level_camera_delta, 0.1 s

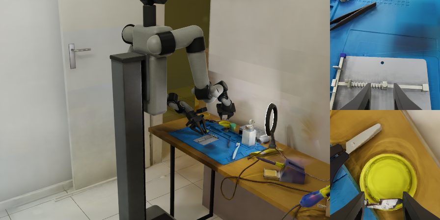R 349 782 2009, 3 89 46, 100 -5 3, 37. L 209 797 1828, 54 62 -56, -73 2 -68, 22. Base. Camera 837, 0 34 94, 100 0 0

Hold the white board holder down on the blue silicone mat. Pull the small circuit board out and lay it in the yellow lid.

R498500507501506499494 L501501500499501502501 B500500500
